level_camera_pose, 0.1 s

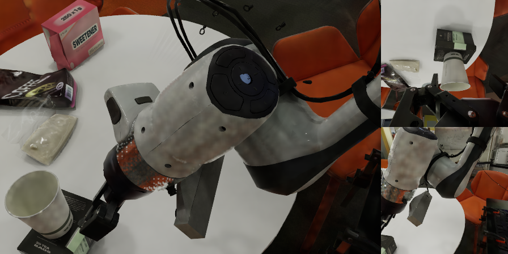R -138 518 273, -53 84 12, -25 -2 -97, 88. Camera 755, 0 79 62, 100 0 0
R465630318447584512475498403088

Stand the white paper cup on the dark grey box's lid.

R465629318446584512475498403088
